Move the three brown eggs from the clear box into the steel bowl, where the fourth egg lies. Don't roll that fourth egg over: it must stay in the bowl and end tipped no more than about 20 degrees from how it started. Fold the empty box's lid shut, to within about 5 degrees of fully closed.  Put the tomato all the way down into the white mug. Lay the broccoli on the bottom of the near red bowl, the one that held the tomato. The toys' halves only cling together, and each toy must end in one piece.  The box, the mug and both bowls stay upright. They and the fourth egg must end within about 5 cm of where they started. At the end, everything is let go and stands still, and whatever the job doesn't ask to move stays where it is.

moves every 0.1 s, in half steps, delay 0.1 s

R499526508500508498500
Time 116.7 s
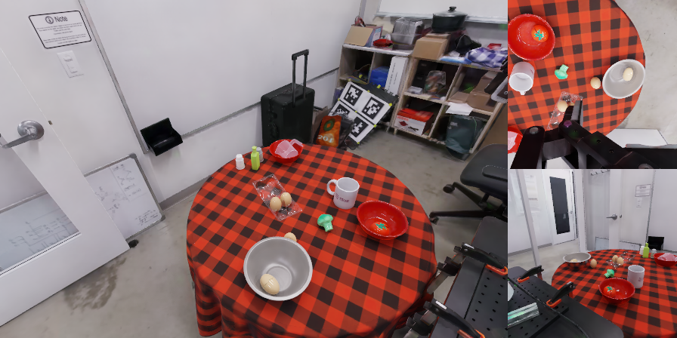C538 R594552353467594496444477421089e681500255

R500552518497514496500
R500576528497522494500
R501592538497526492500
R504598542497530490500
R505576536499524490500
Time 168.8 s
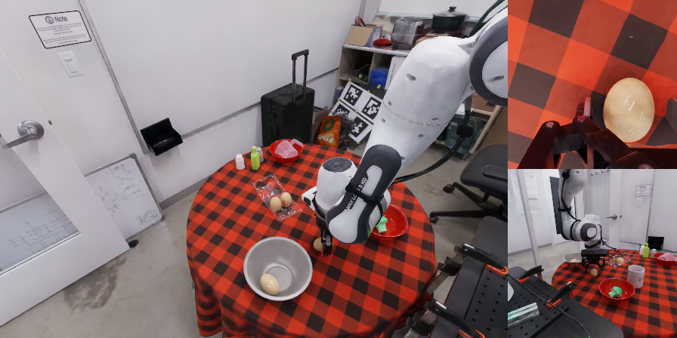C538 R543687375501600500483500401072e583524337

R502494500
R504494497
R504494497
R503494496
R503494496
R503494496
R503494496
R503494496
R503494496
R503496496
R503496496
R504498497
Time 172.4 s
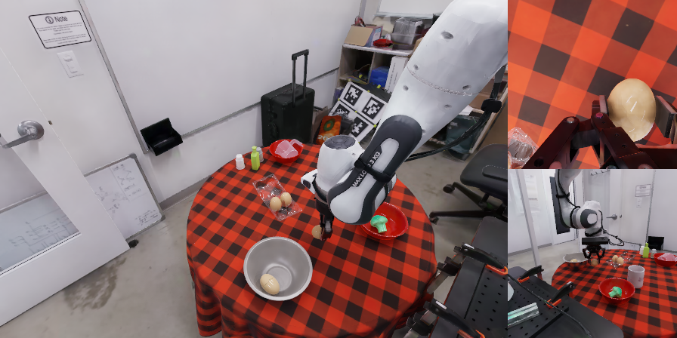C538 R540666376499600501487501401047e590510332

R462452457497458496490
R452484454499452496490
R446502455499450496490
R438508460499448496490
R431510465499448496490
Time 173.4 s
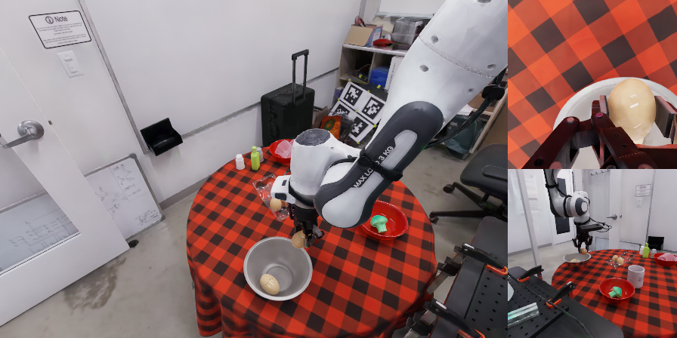C538 R520658360499600500549500413047e590507326

R430532477500448498490
R443560483500462498490
R454584490501476496490
R467602496501488496490
R472606502502494498490
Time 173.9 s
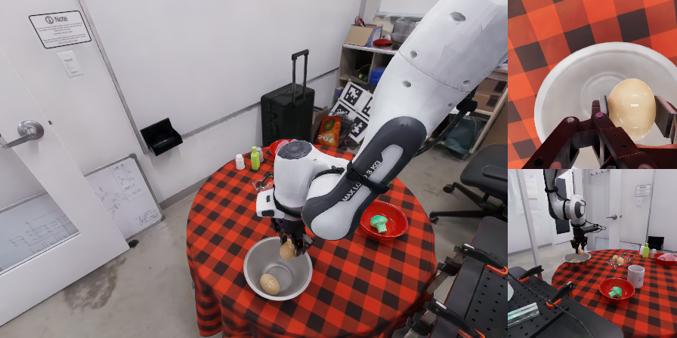C538 R512664355500600499568499427047e585513328

R477584509
R478574515
R480564517
R480560515
R480552513
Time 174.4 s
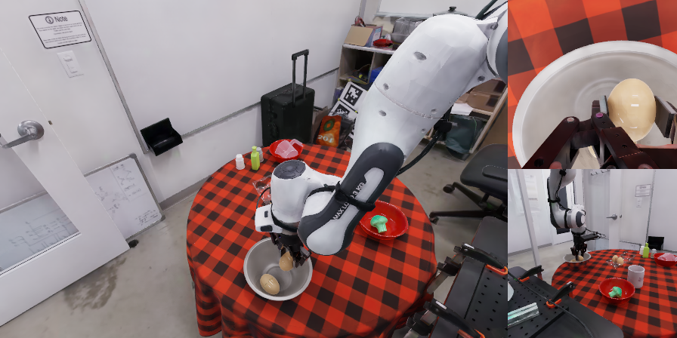C538 R512675355501600498569498427047e580521331

R481550513
R481546513
R481544513
R483542512
R483542510
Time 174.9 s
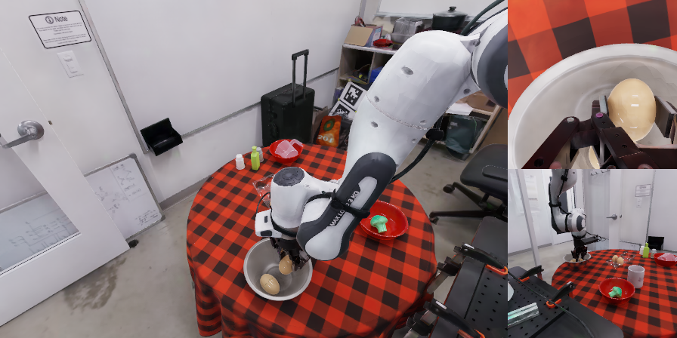C538 R511680355501600498569498427047e578525331

R483542510
R483538510
R483532510
R485526512
R485522512
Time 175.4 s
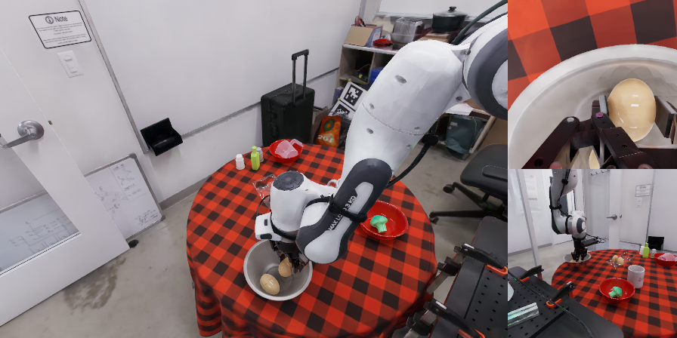C538 R511683355501600498569498427047e577527332

R485522512
R487520508
R490516503
R494510503
hold
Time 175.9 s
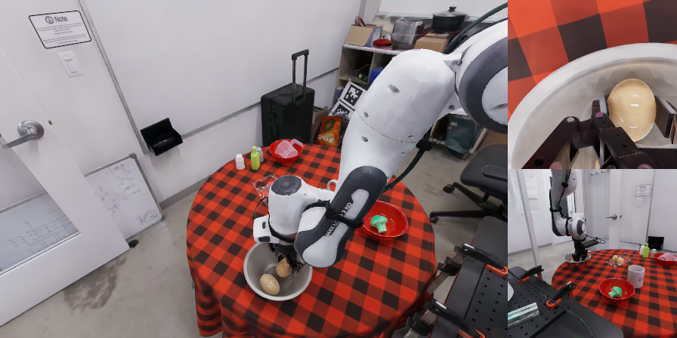C538 R509686356500600500570500429047e575529331

hold
hold
R504498497
R504498497
R504498497
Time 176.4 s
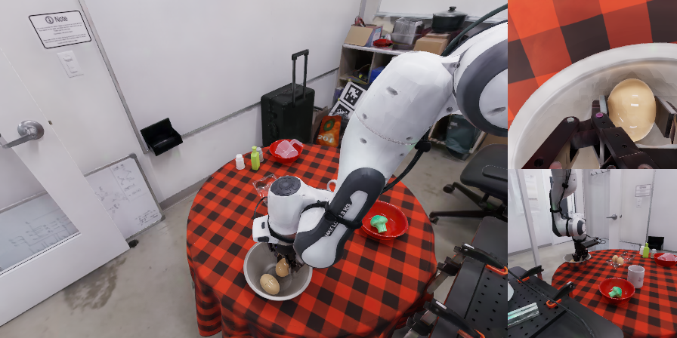C538 R509686357500600501569500428047e575530331

R504498497
R504498497
R504498497
R504498497
R504498497
R504498497
R504498497
R504498497
R504498497
R504498497
R504498497
R504498497
R504498497498500500514
R502498498498500500511
R502498498498500500511
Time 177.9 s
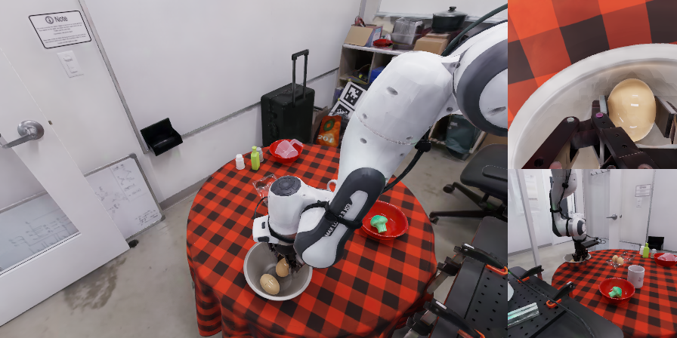C538 R510686357500600500569500427053e575530331

R498496498500498500505
R494494499
R494494499
R494496501
R498498500
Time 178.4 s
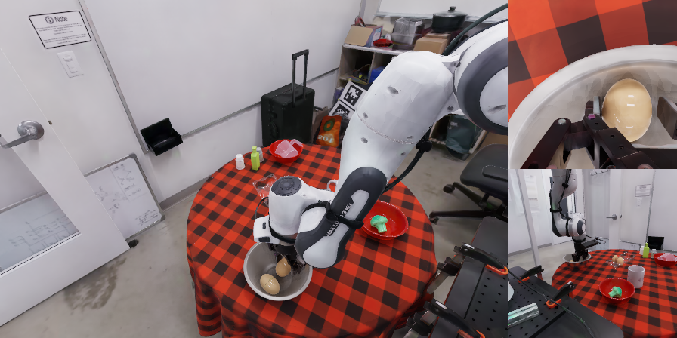C538 R510685356500600500569500428058e576529331

R498500502
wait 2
R500476500
R500450500
R502408500
R506374499
R516374528497504496500
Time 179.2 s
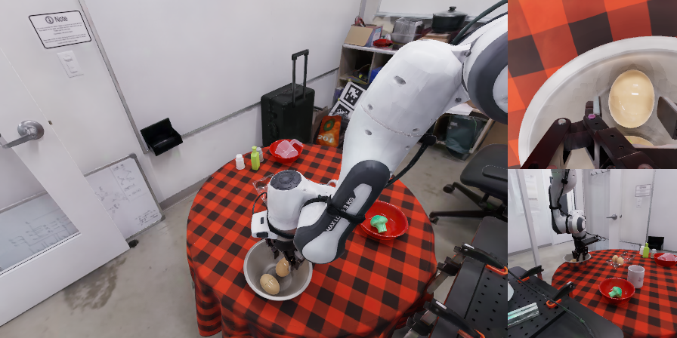C538 R507677357498600502569502428058e578524330

R526386561496508497500
R533428582496512497500
R534470590494512497500
R528500587494512497500
R512512557494508497500
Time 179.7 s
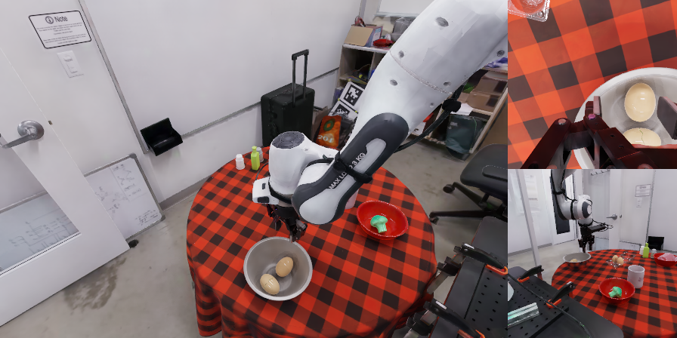C538 R512661372499600503565503424058e586515332

R500516559494508497500
R493520568494508497500
R493522584494510499500
R493522570494508499500
R498524575494508499505
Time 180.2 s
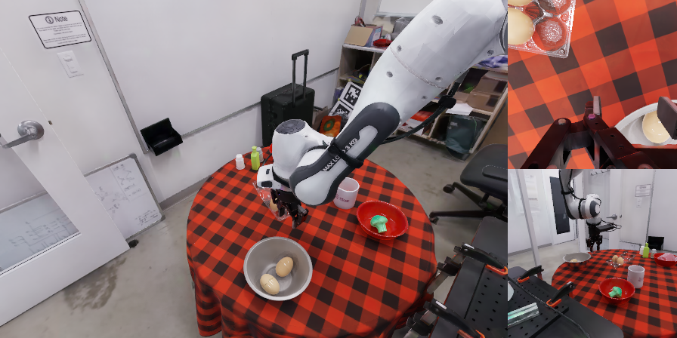C538 R514661385499600502560502420058e588518337

R499524581494508499505
R496522591496510499500
R493522571496508499500
R496522575496508499500
R496524579494508499500
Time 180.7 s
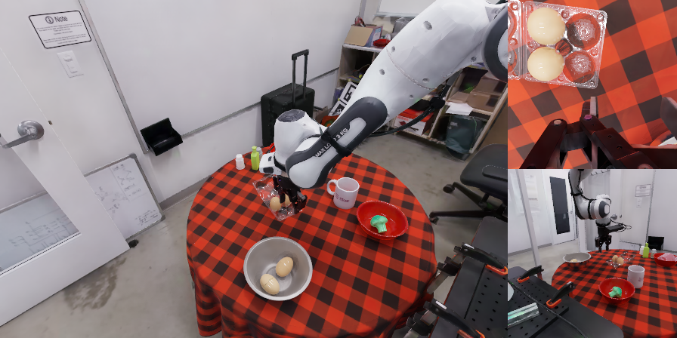C538 R516662398500600502556502417063e589523342

R496524591494510499500
R496524573494506499500
R496524575496506501500
R493524570496506501500
R493524568496508499500
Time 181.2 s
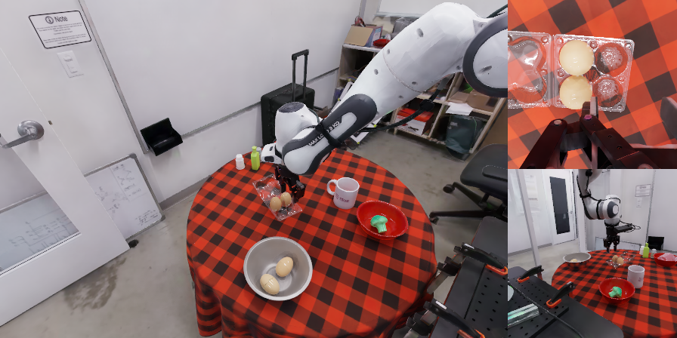C538 R517663412500600502552502415063e590529347

R492522564494506499500
R491522552494506499500
R492522543494504501500
R491522536
R492520531
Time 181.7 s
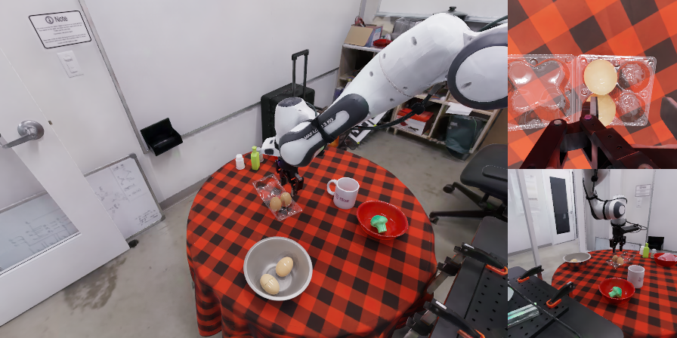C538 R518664421500600502549501413063e590534350

R492518527496502501500
R493518525
R493518525
R495518525494502499500
R494516519
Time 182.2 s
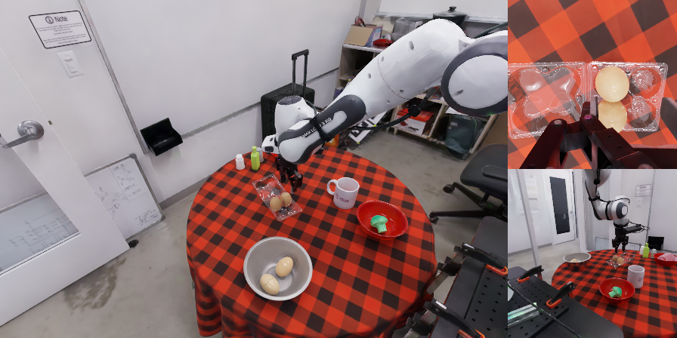C538 R518664425500600502548502412063e590537351

R494516513
R493516509
R493516505
R493516505
R494516503
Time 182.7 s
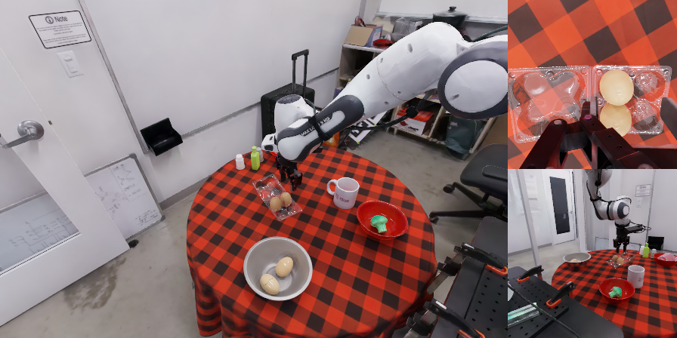C538 R518664426501600501547500412063e590539351

R493512505
R493508507
R495502507
R496498503
R498496500
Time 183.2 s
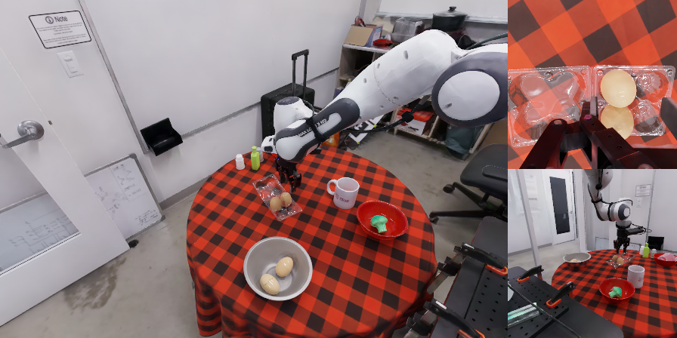C538 R517667427500600499547499412063e589542352

R500496498
hold
R504498499
R504498499
R504498497
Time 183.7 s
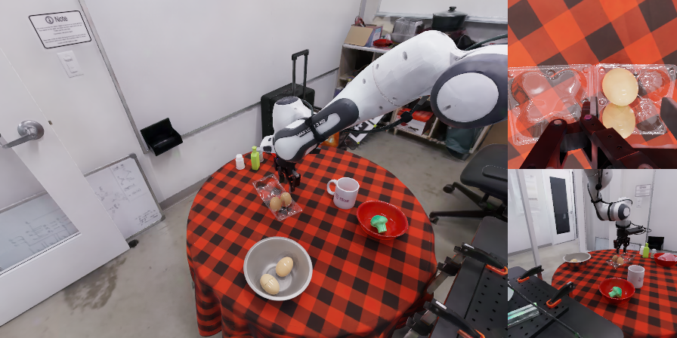C538 R517666427500600499548499412063e589542352

hold
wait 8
R499520496
R497538494
R496538497
R494548501
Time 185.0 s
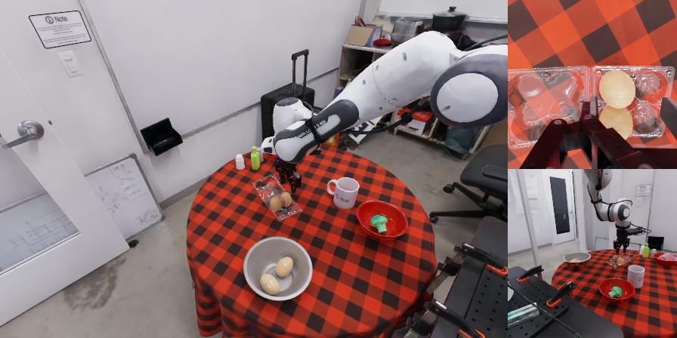C538 R518668425501600498548498412063e589543352

R491550505
R489550510504502503500
R484548514507502505500
R482542518507502505500
R483538520507502505500
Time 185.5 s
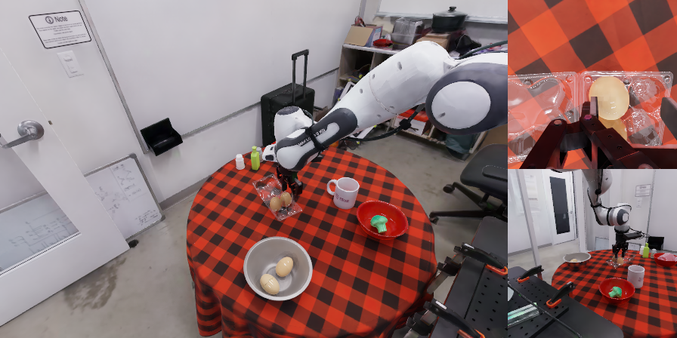C538 R519675423502600497548496412063e588546352

R481534521507502505500
R481534523507502505500
R483536522507502505500
R483534520506502503500
R483530520506502503500
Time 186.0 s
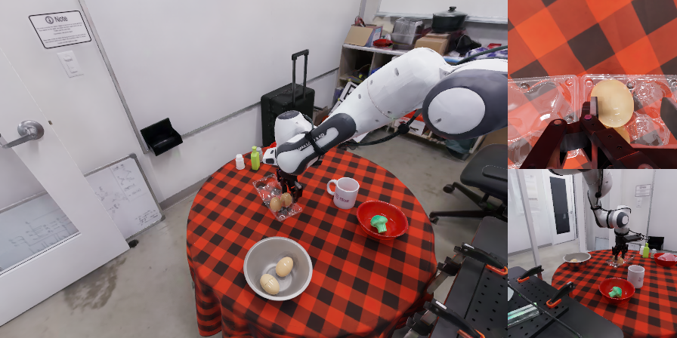C538 R519678423502600497548496412063e588548353

R483524520506502503500
R483520520506502503500
R483516522506502503500
R485514520506502503500
R488510514504502503500
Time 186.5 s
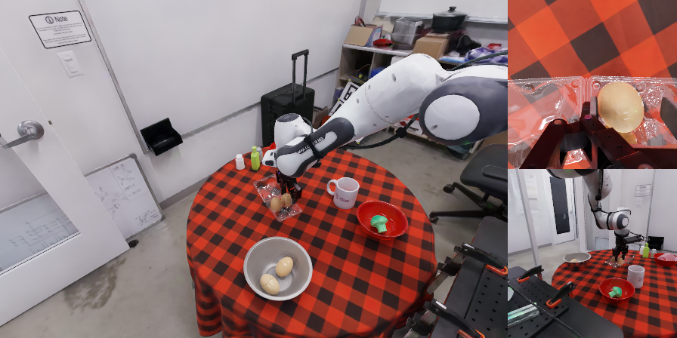C538 R518680425501600498548498412063e587551353

R493506509
R497502504
hold
R502496500
R504496497
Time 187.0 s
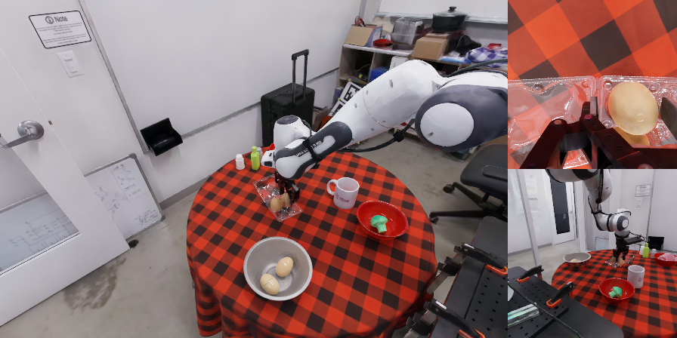C538 R517681426500600500547500412063e587553353

R504496497
R504498497
R504498497
R504498497
R504498497
R504498497
R503498496
R503498496
R503498496
R503498496
R504498497
R504496497
R502496498
R502496498
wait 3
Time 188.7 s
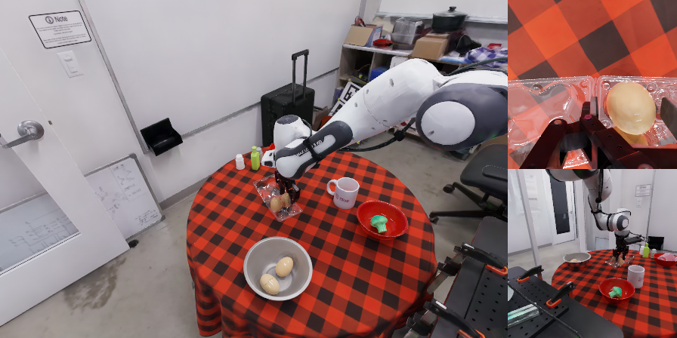C538 R517681426500600500547500412063e587553353

hold
hold
hold
R498500500500500500460
R498500500500500500460
R498500500500500500460
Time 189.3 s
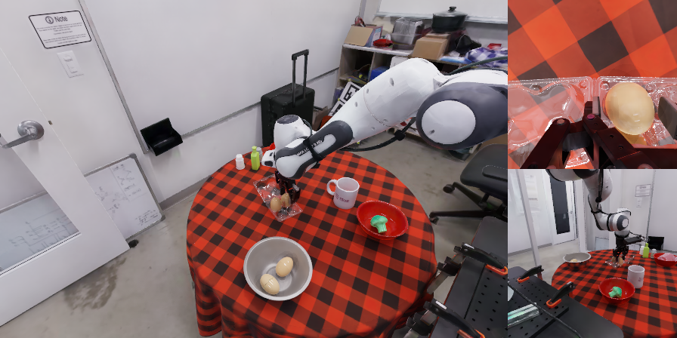C538 R517681426500600500547500412049e587552353

R498500500500500500460
R498500500500500500460
R498500500500500500460
R498500500500500500460
hold
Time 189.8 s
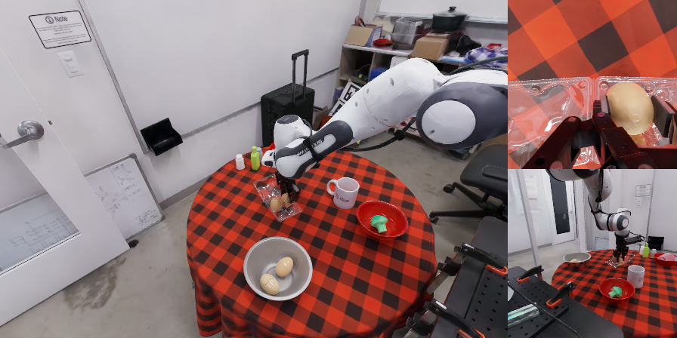C538 R517681426500600500547500412045e587551353

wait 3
R502470498
R503438496
R507396493
R510364487
R510364466498508498490
R509376444496516497490
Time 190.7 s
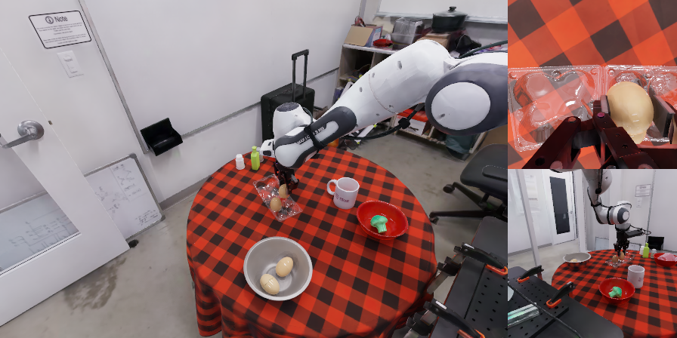C538 R515665428498600503546503411045e588542351

R503418415493530495490
R499454397493540495490
R493484386493548495490
R491498388496550497490
R498500424498538498490
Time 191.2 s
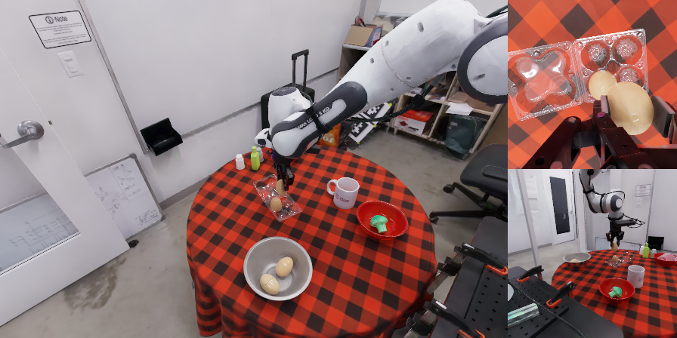C538 R511655412499600500524500403045e588528344

R499498432500538498490
R497496432500542498490
R489496421502550500490
R484496411502552500490
R481494406502552500490
